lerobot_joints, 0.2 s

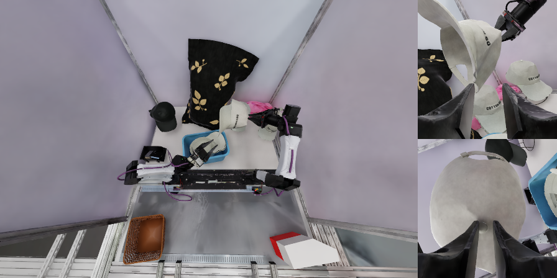R joints -14 70 90 -54 -54 75, 283 -210 419, 66 67 -33, -39 -7 -92, 17. L joints -78 52 28 56 -12 38, 122 10 386, 37 -77 53, -66 -62 -43, 32. Camera -166 17 955, 49 3 -87, 1 -100 -3
{"right_j1.pos": -14.2, "right_j2.pos": 69.9, "right_j3.pos": 90.2, "right_j4.pos": -53.8, "right_j5.pos": -53.9, "right_j6.pos": 75.2, "right_grip.pos": 21, "left_j1.pos": -78.1, "left_j2.pos": 51.6, "left_j3.pos": 28.1, "left_j4.pos": 55.7, "left_j5.pos": -11.7, "left_j6.pos": 38.5, "left_grip.pos": 39}

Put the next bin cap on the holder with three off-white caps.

{"right_j1.pos": -14.1, "right_j2.pos": 77.8, "right_j3.pos": 104.6, "right_j4.pos": -67.8, "right_j5.pos": -46.2, "right_j6.pos": 58.5, "right_grip.pos": 0, "left_j1.pos": -86.0, "left_j2.pos": 52.1, "left_j3.pos": 33.4, "left_j4.pos": 43.7, "left_j5.pos": -28.4, "left_j6.pos": 44.6, "left_grip.pos": 24}
